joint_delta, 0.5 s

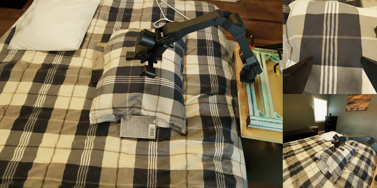R joints 14 124 103 -42 6 4, 514 112 265, 46 1 -89, 14 -99 6, 75. Camera 381 857 1084, 11 -59 -80, -98 -18 0

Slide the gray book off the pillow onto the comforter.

R545520533486533539504
